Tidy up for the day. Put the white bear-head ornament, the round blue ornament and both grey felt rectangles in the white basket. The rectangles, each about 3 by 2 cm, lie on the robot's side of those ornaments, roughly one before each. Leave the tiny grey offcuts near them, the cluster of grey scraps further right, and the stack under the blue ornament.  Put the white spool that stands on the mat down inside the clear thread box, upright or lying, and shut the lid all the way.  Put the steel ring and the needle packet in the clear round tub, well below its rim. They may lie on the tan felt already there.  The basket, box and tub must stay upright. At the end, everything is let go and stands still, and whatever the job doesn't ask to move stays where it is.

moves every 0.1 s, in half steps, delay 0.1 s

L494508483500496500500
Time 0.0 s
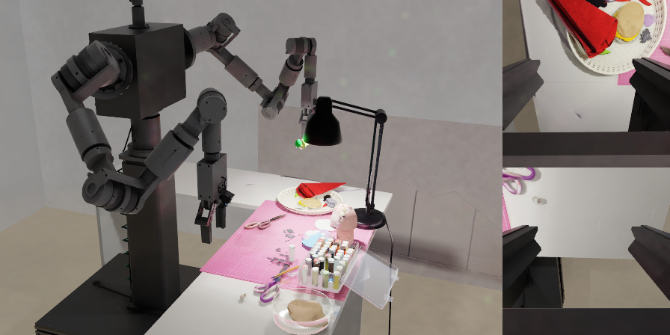C520 R475671580500600500466500406075e426636562 L555671802499600497464497407076e529640842

L488518473502490499500
L478530446502486499493e496506482
L471538427502480499493e495508474
L465546411503478497490
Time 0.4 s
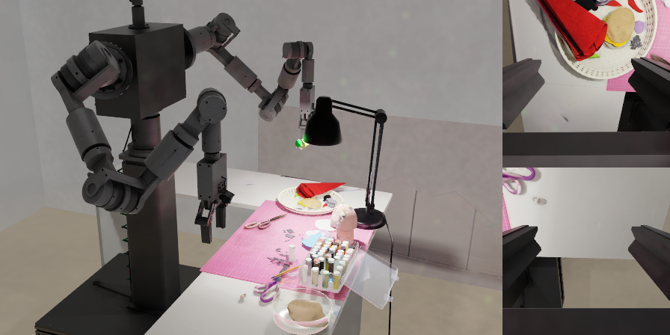C520 R475671580500600500466500406075e426636562 L552676790500600497474497403069e527642836

L462550395503474497495
L460552389501474497492
L460552389501474497494e471520421
L460554389503472497492e469516420
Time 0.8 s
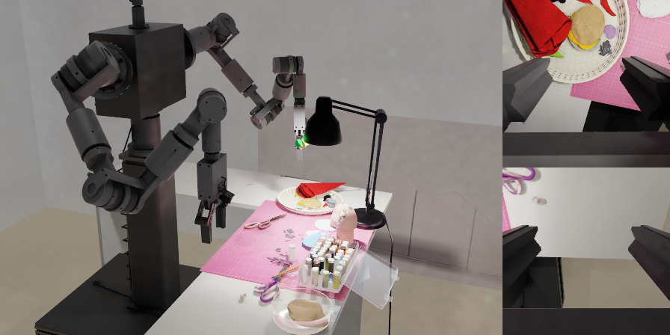C520 R475671580500600500466500406075e426636562 L544686766504600498493498400058e522646820

L460554389503474497500
L460552389503474497492
L460552389503472497495
L460552389501474497491
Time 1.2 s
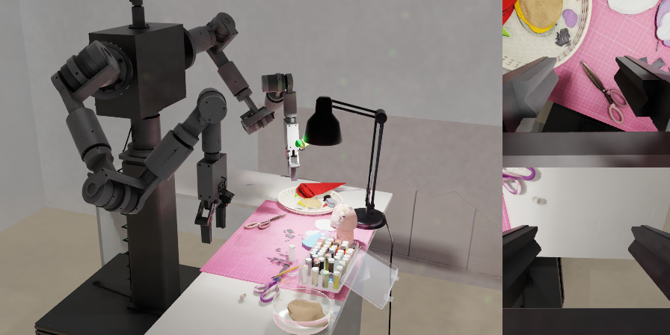C520 R475671580500600500466500406075e426636562 L536696741507600500514499401049e514648802

L460552389501474497495
L460556391503474497492
L463558392502474495500e474472418
L486566437501484497500e497480463
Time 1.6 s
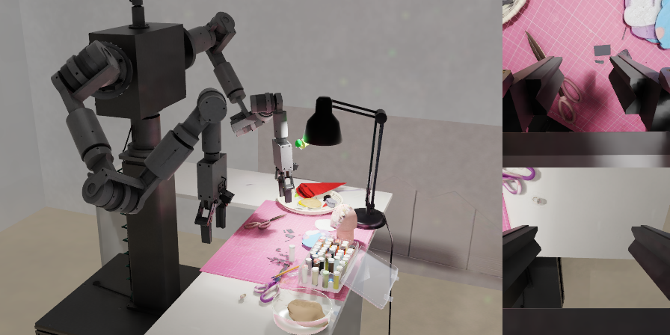C520 R475671580500600500466500406075e426636562 L528708717510600502533499406040e507646787

L513574484502494499500
L515548505
L503518508
L499506509
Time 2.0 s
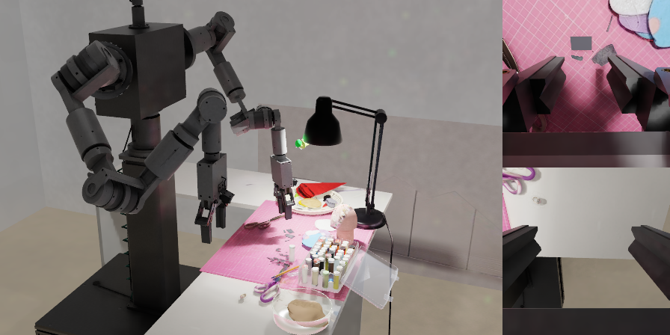C520 R475671580500600500466500406075e426636562 L529716713510600502535498406039e507644783

L499506509
L499506509
L499506509
L498504507
L499502504
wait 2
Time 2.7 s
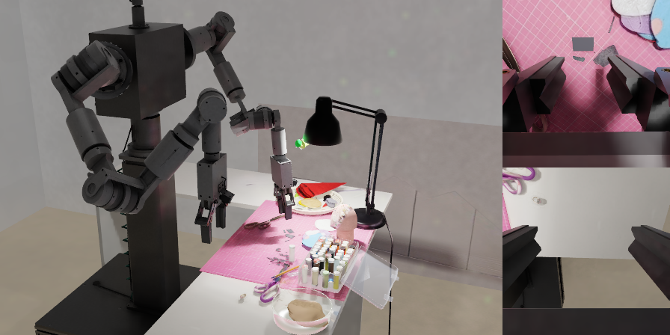C520 R475671580500600500466500406075e426636562 L530716714510599502535499406039e507645784

hold
L508520505
L516542509
L522554513
L523556515e521496516
L523554515e523494515
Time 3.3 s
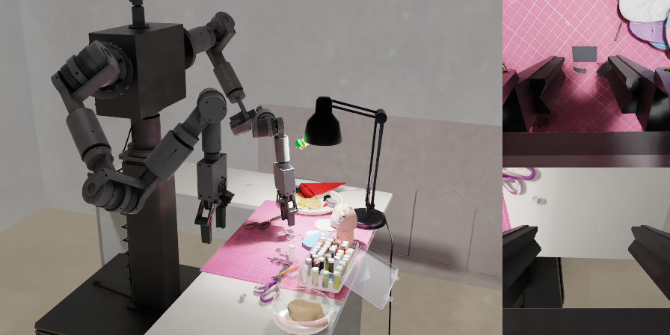C520 R475671580500600500466500406075e426636562 L533726716510599502535499406039e508645786

L524550514
L513528506
L503508501
hold
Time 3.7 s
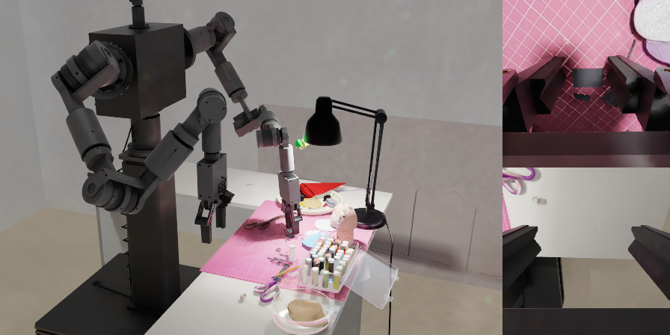C520 R475671580500600500466500406075e426636562 L537732718510599503536499407039e510645788

hold
hold
L499500498
hold
Le508494497
Le508494497
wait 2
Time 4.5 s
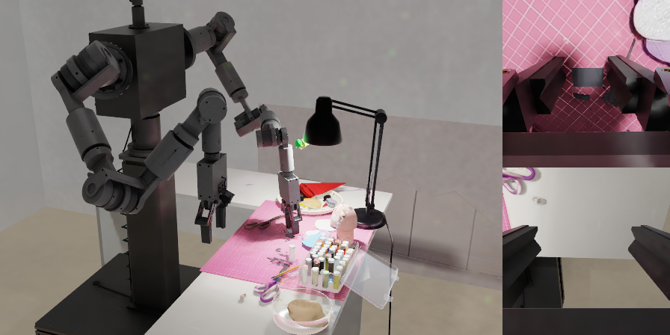C520 R475671580500600500466500406075e426636562 L537732717510599503535499406039e511645788

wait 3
L500500500500500500495
L500500500500500500495
L500500500500500500495
L501500497500500500492
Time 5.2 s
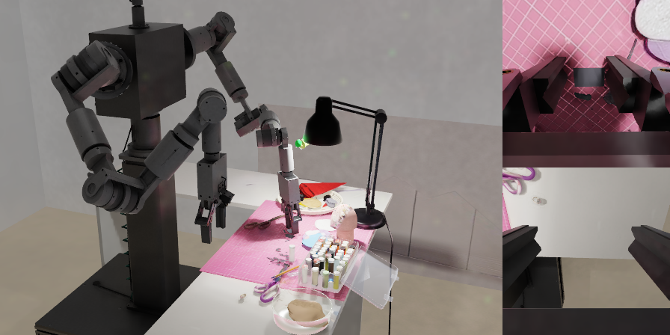C520 R475671580500600500466500406075e426636562 L536732718510599503535500406036e511644788

L501502497500500500495e512490498
L499496498500500500492e513492500
L505506507500496500492e510494503
L504500505500498500495
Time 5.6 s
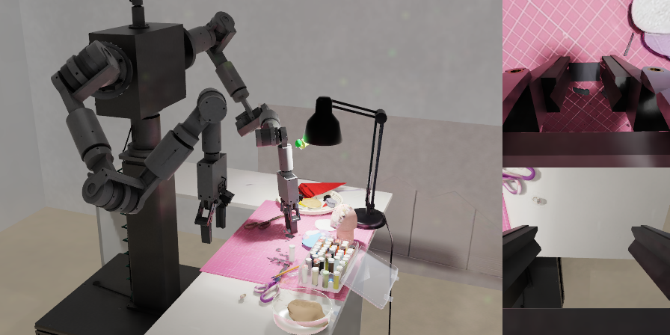C520 R475671580500600500466500406075e426636562 L536732717509600503535499406026e512644788

L500500500500500500492
L500500500500500500492
L500498500500500500495
L500500500500500500493
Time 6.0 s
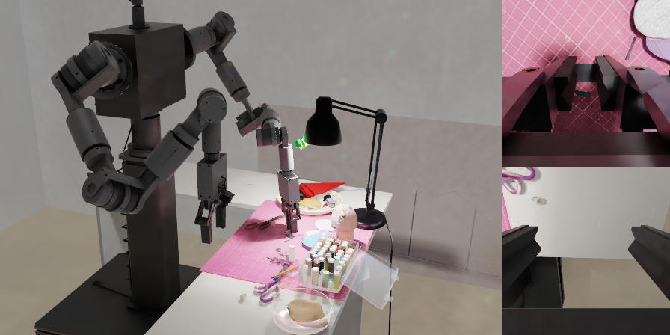C520 R475671580500600500466500406075e426636562 L536732718510599503535500406015e512644788

L500500500500500500494
L500500500500500500495
L500500500500500500495
L500500500500500500495
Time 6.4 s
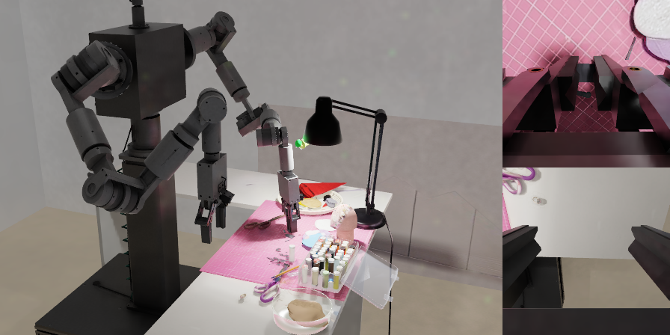C520 R475671580500600500466500406075e426636562 L536732718510599503535500406013e513644789

L498466507500500500495
L497432514500500500509
L501428555500504500500
L504436592500508500500
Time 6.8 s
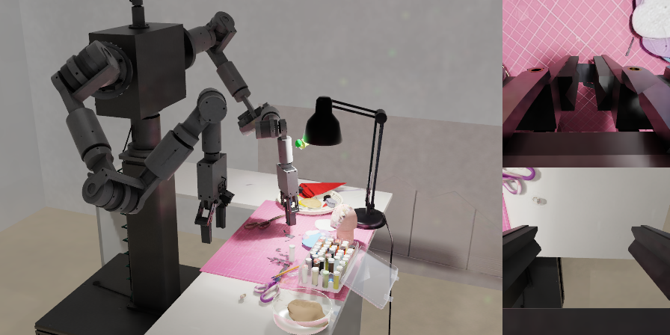C520 R475671580500600500466500406075e426636562 L535721721510599502533498406013e515645795

L509468623502512499500
L510494633500514500500
L511504641500514500500
L511504641502514499500
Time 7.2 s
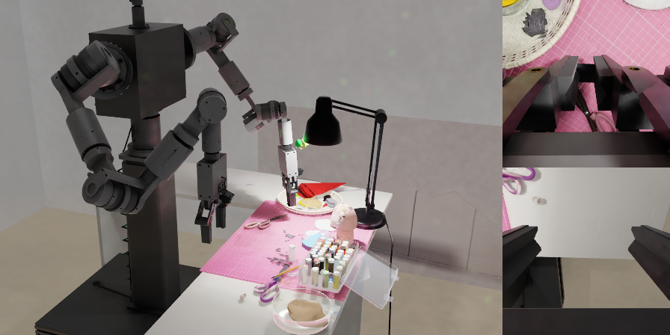C520 R475671580500600500466500406075e426636562 L537717748511599501524498403014e518648819

L508504638502512499500
L510502637501512502500
L508522616501512502500
L507542595502508499500
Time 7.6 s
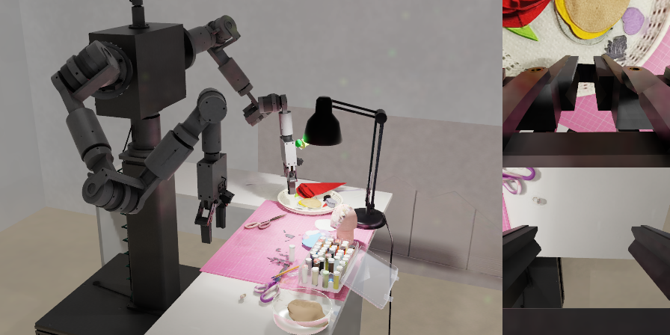C520 R475671580500600500466500406075e426636562 L540718775511599501514499401014e517648843

L500558553
L501566519e468514518
L499540503e477514502
L496512501
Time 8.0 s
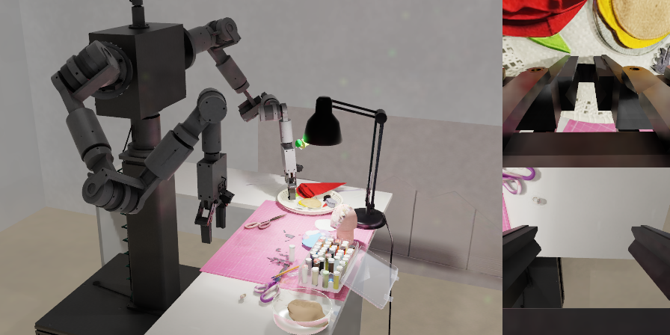C520 R475671580500600500466500406075e426636562 L539730782510599501513500401014e513648853

hold
hold
L499500498500502500526
L500500500500502500526
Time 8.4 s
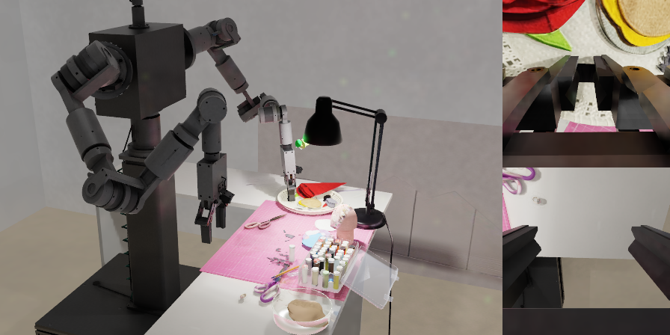C520 R475671580500600500466500406075e426636562 L540730782510599501512500401020e512648853

L500500500500500500519
hold
hold
hold
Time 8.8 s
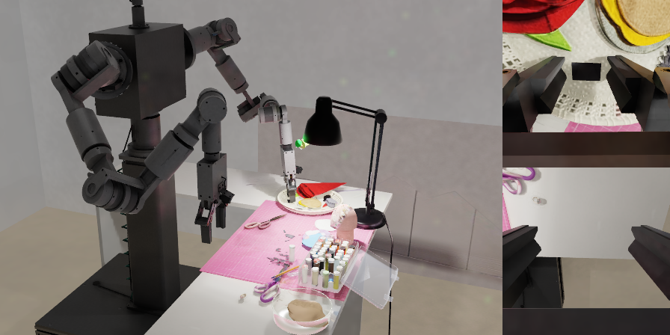C520 R475671580500600500466500406075e426636562 L539730782510599501512500401039e513648853

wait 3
L501470497
L501442497
L496436461498514501500
L488438428498526501500
L484456399498532501500
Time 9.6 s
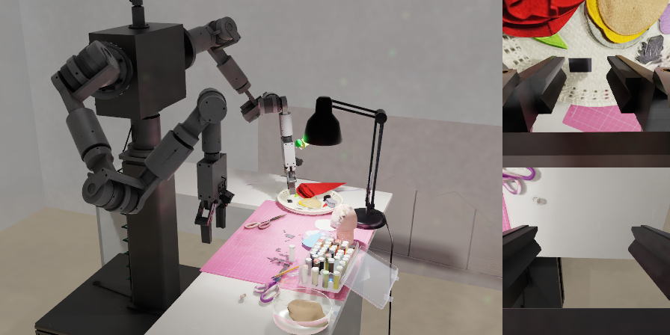C520 R475671580500600500466500406075e426636562 L538717775510599500503499400039e517647846

L482476387501536502500
L480484382501538502500e517500389
L480482382500538500500e511496391
L478482382498536501495
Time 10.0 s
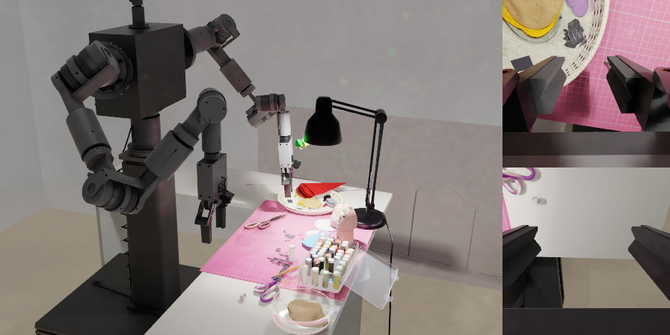C520 R475671580500600500466500406075e426636562 L534713751509600498475500403039e522646825

L481482383499538503495
L481484383501538502495
L480482382500536500500
L481488383500536500500
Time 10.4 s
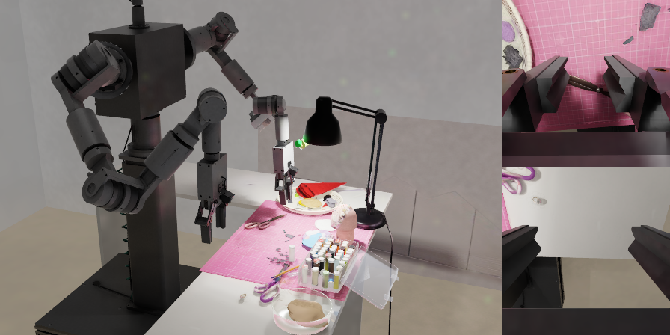C520 R475671580500600500466500406075e426636562 L530711727507600496449500414033e524641804

L484496387500536500500
L497524422498520501500
L510548458498506501500
L510534488
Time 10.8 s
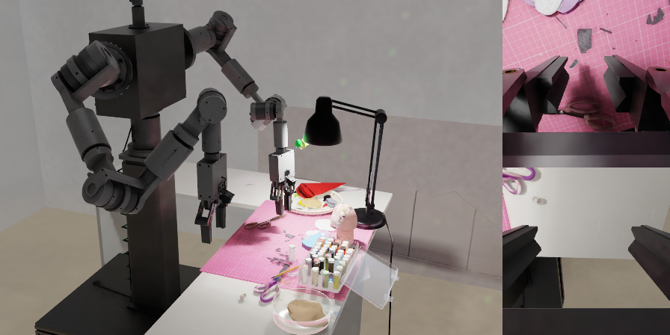C520 R475671580500600500466500406075e426636562 L530715711506600495436499423033e523636790

L501508496
hold
hold
L507522495
L511542490500502500500
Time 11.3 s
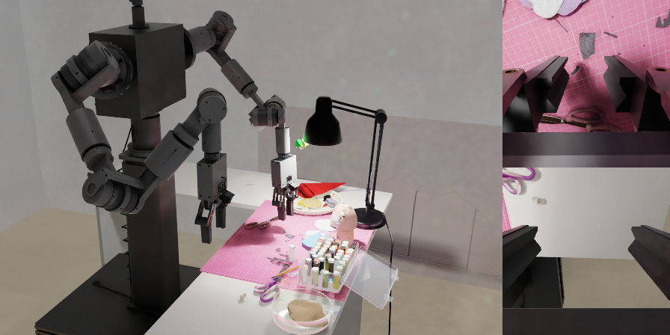C520 R475671580500600500466500406075e426636562 L530717709506600494436499423033e522636789

L512554487500504500500
L513556484
L514554486502502499500
L510550486
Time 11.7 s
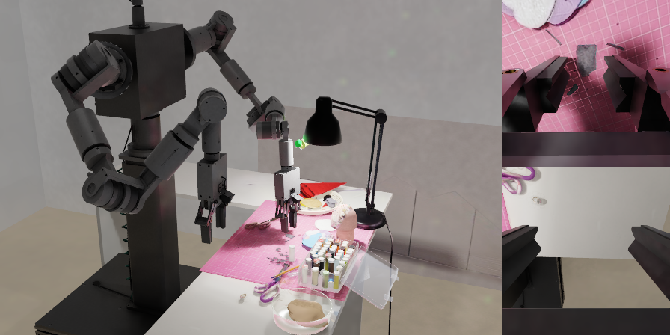C520 R475671580500600500466500406075e426636562 L533729707506600495434500425033e520637786

L505528492
L501508497
L500500500
L500500500
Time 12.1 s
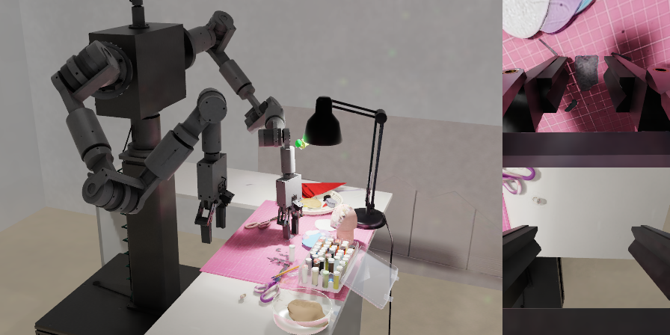C520 R475671580500600500466500406075e426636562 L534732706506600495434500425033e518636784

L499504498
hold
hold
hold
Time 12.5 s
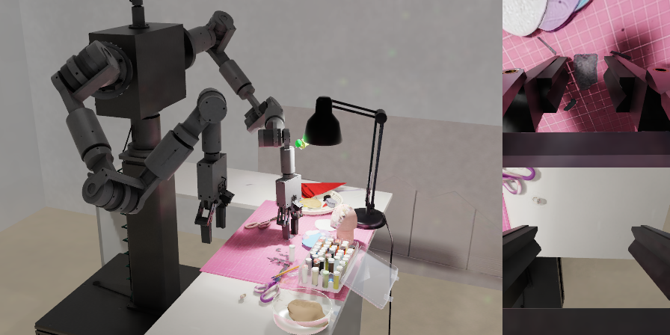C520 R475671580500600500466500406075e426636562 L534732706506600495434500425033e518636784

L501500502
L503502501
L500504500
hold
L500502500
L500504500
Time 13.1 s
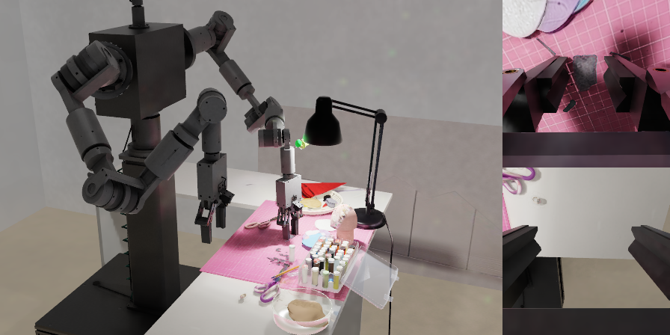C520 R475671580500600500466500406075e426636562 L534732705506600495434500425033e518636784

hold
hold
L501500502500500500495
L500500500500500500495
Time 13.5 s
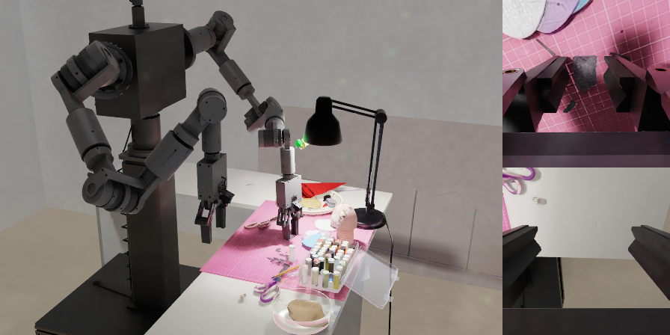C520 R475671580500600500466500406075e426636562 L534732705506600495433500425032e518636784

L500500500500500500492
L500500500500500500492
L501502502500500500492e510492503
L501502502500500500492e510492503
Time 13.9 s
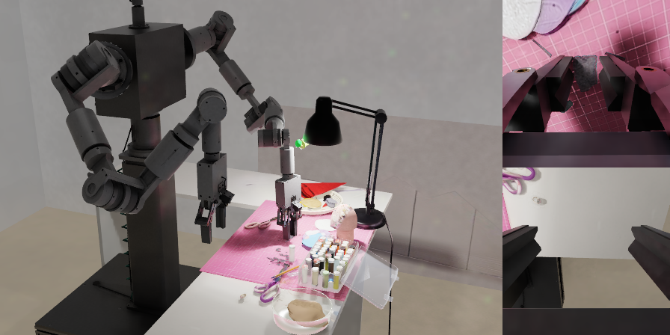C520 R475671580500600500466500406075e426636562 L533731704506600494433499426022e518636783

L504510511502498499492
L504514518504498501495
L500500500500500500495
L500500500500500500506
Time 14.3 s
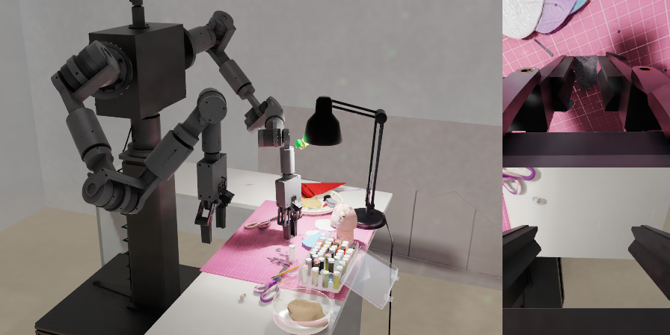C520 R475671580500600500466500406075e426636562 L534732705505600495433500426022e518636784

L502504506
hold
hold
hold
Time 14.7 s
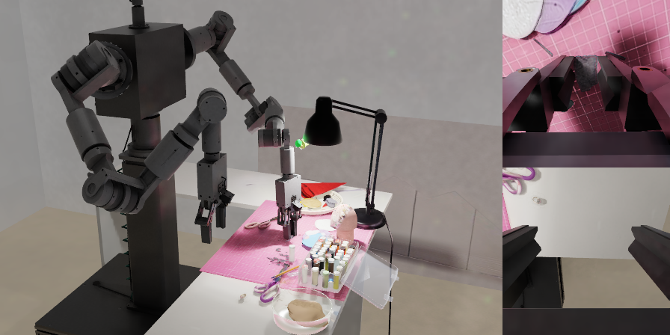C520 R475671580500600500466500406075e426636562 L534732705506600495433500425022e519636785

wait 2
L499470504500500500509
L497440510
L499430545
L505432577
L511462607
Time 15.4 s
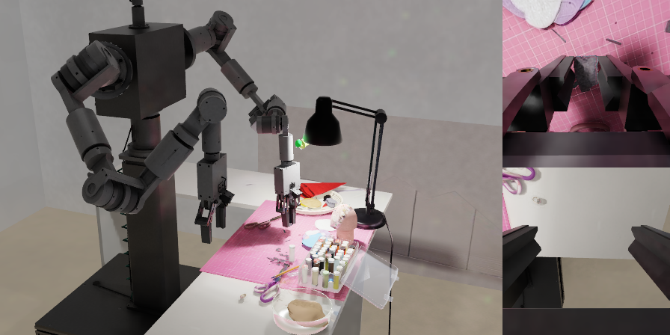C520 R475671580500600500466500406075e426636562 L533719714505600495433500426022e524637794

L513488619499500498500
L514502627
L514502627499498498500
L512502627
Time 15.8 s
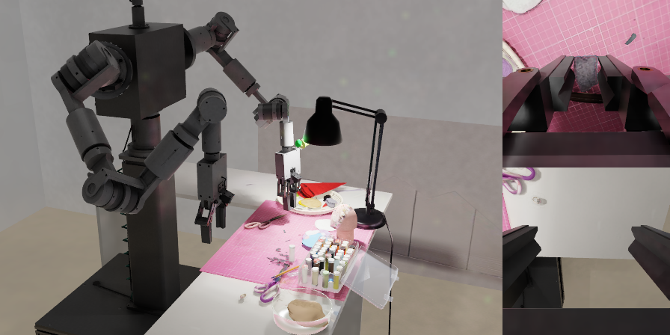C520 R475671580500600500466500406075e426636562 L535717738507600494433500426022e527640818

L512502627499500498500
L512504626
L514506625
L511526600500500500500e467500603
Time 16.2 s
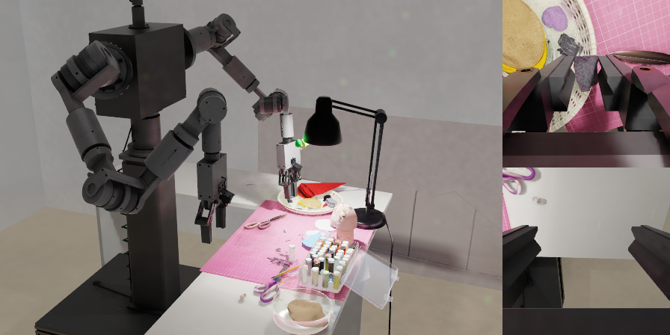C520 R475671580500600500466500406075e426636562 L538717764507600493433500426022e526641842

L507544576e461506580
L500558540
L498564513
L498536501
